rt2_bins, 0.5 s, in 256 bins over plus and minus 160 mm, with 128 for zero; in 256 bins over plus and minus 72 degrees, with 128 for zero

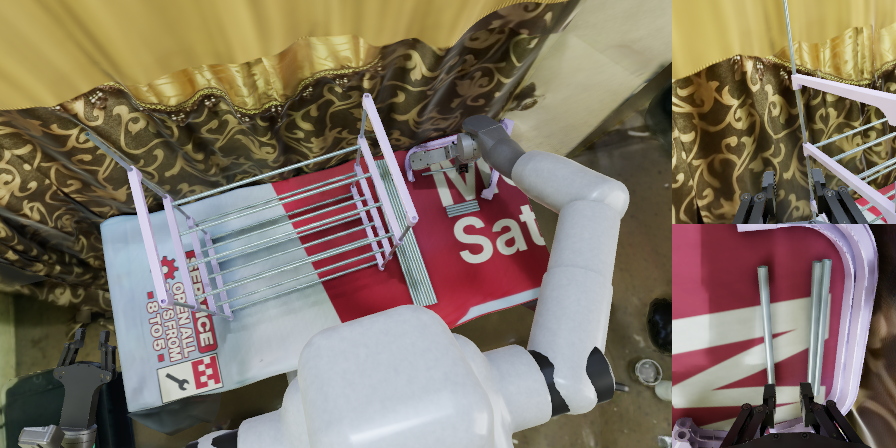R 495 -394 50, 20 -13 -97, 98 -3 21, 21. L 222 427 463, 94 -33 7, -33 -94 -8, 30. Camera 121 44 1231, 23 -6 -97, -25 -97 0

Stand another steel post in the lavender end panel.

0 120 125 126 123 139 126 186 128 128 128 128 128 128 148
